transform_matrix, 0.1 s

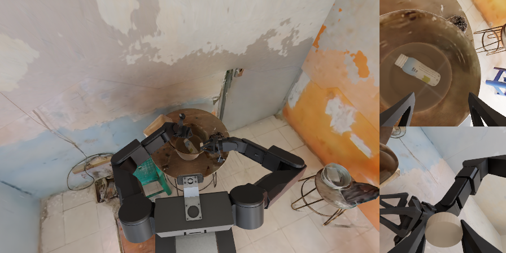R 386 -93 301, 7 99 -15, -77 15 61, 39. L 522 -16 226, 17 -54 -82, -48 -78 41, 65. Camera -164 7 1325, 56 -3 -83, -10 -99 -3
right matrix: -0.628 -0.775 0.074 0.386 -0.068 0.150 0.986 -0.093 -0.776 0.614 -0.147 0.301; gripper: 0.039
left matrix: 0.864 -0.475 0.168 0.522 -0.322 -0.776 -0.542 -0.016 0.388 0.414 -0.824 0.226; gripper: 0.065

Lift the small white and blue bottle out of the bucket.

right matrix: -0.503 -0.852 0.144 0.384 -0.094 0.219 0.971 -0.106 -0.859 0.475 -0.190 0.313; gripper: 0.000
left matrix: 0.928 -0.336 0.164 0.531 -0.223 -0.850 -0.476 -0.025 0.300 0.405 -0.864 0.199; gripper: 0.066
